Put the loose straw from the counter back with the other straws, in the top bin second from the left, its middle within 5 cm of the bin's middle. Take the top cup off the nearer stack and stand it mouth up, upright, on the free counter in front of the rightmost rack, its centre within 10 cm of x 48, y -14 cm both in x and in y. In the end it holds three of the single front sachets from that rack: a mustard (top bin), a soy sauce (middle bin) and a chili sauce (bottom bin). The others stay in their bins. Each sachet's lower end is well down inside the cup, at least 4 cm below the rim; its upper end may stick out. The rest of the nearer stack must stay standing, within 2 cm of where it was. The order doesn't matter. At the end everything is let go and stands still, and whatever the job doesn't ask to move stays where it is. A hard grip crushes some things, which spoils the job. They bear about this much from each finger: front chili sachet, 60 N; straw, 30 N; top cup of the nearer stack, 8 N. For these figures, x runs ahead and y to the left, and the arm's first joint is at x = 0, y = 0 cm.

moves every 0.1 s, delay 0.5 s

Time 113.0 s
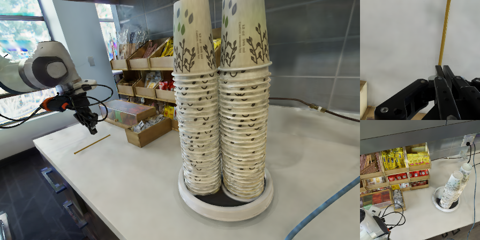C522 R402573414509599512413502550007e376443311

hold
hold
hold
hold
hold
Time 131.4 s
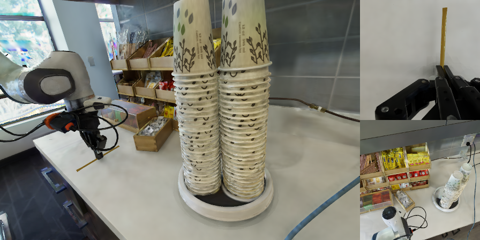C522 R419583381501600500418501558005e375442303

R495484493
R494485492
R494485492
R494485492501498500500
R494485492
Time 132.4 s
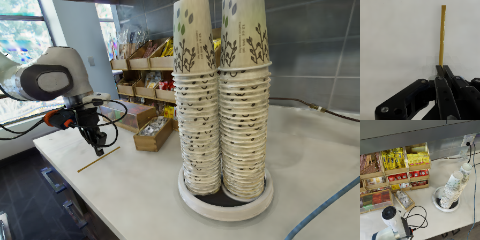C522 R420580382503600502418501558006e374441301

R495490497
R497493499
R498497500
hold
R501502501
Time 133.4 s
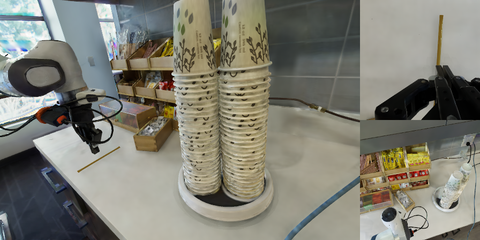C522 R418576380503600503417501556006e369441295

R501502502
R501501503
R501500503
R502500503
R501499502
R501500501
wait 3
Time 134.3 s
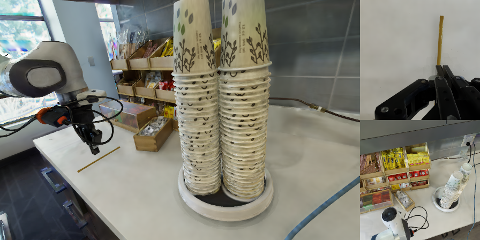C522 R418576380503600502417501556006e370441296

R503505503499501501514
R505509506498502502514
R505509506498502502511
R505512505498502502500
R504512503
R504512501
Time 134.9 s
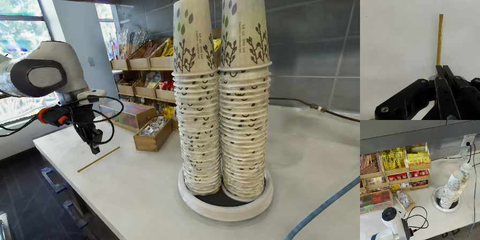C522 R418576380502600502417501556008e371441297

R504509501
R504508500
R504506500
R504505499
R504505499
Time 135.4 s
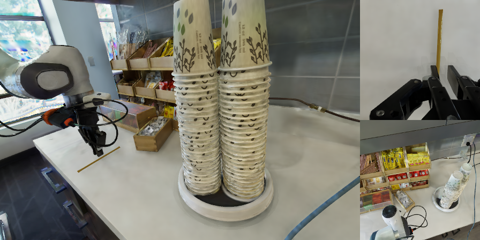C522 R419580382500600501418499557020e374441301

R504505499
R504506499
R504504498
R504503498
R504501498499501498485
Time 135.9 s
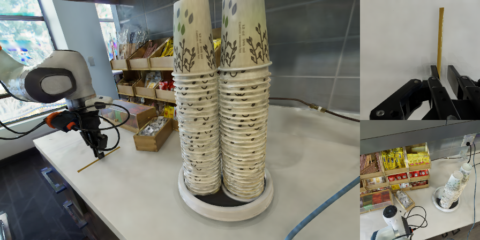C522 R419583382499600501418499557020e376442303

R504500498499501498485
R504500498499501498488
R504500498
R503500499
hold
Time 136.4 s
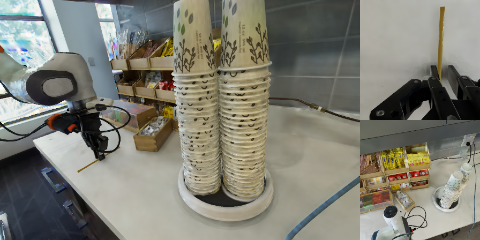C522 R419584382499600501418498557018e377442304

hold
hold
hold
hold
hold
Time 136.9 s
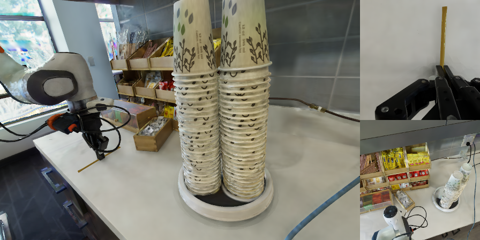C522 R420584382500600500418500558005e377442304

hold
hold
hold
hold
R500496500
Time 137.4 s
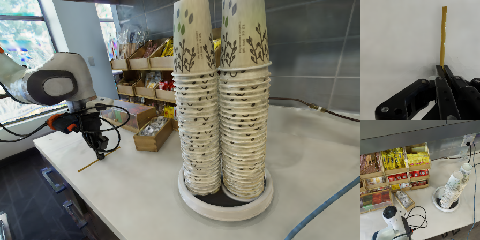C522 R420584382500600500419500558005e377442304

R499492500
R495491498
R489491496
R483492494
R478493492
R475494490
R472494489
R471494489
R471494489
R471494489
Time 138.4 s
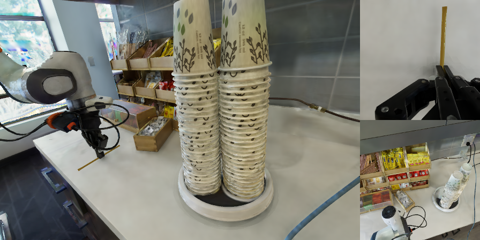C522 R419583383501600500418501557005e376442304

R472495489
R472495488
R472495488
R472495489
R473495489
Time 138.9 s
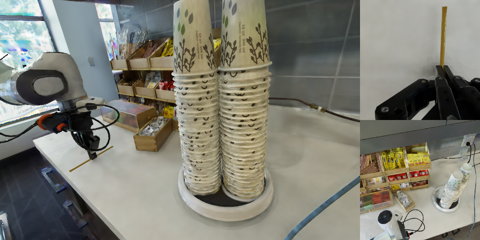C522 R411583382501600500418501557005e373441301

R473495489
R473495488
R479495489
R480495489
R482496490
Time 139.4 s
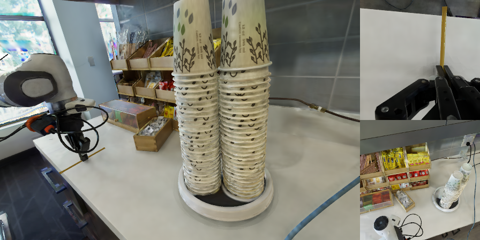C522 R404583381501600500418501557005e370441299

R482496490
R484496491
R485497491
R485498491
R486498491
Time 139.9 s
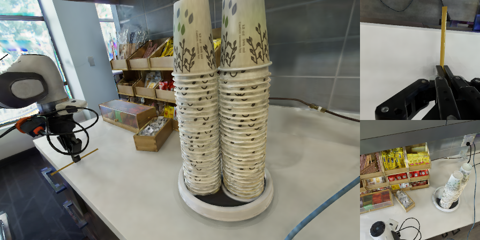C522 R398583380501600500418501557005e367441296

R488500492
R490501492
R492501493
R492500494
R493499495
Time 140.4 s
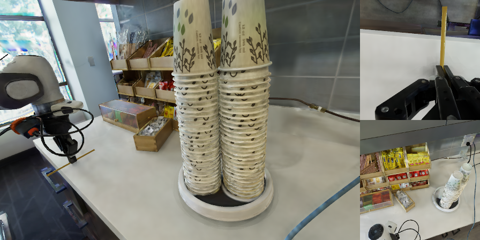C522 R395583379501600500418501557005e366441295

R493499496
R493499496
R493499496
R494499496
R496498497
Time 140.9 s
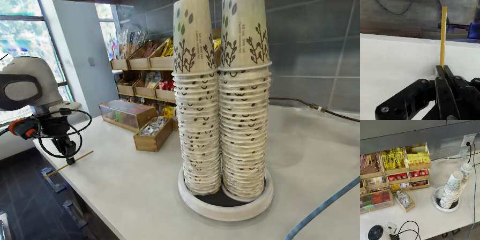C522 R394584378501600499418502557005e366441295

R499498497
R501498499
R502499500
hold
hold
hold
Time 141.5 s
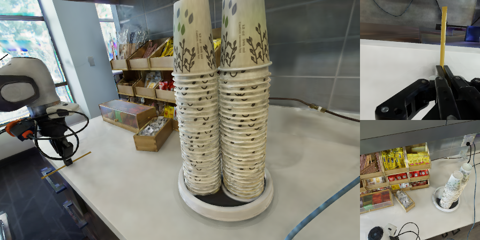C522 R392584377500600500418501558005e365441294

hold
hold
hold
R498501499
R497501497
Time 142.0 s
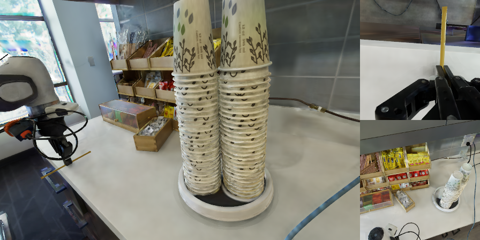C522 R392583377501600500419500558005e365441293

R496501495
R496501493
R497500495
R499499496
R500499497501500500514
R500499498501500500513
R500499498501500500511
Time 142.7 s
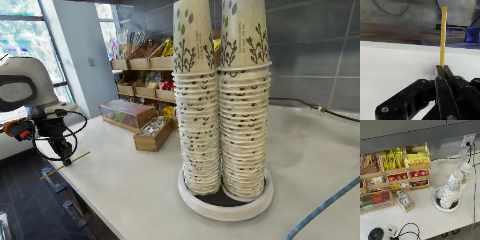C522 R391584377500600500419500558005e365441292

R500499498
R500499498
hold
hold
hold
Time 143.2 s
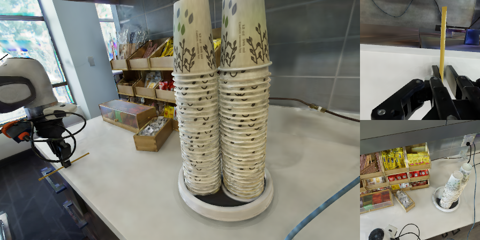C522 R391584376500600500419500558018e364441292

hold
hold
hold
R498499498
R496498495
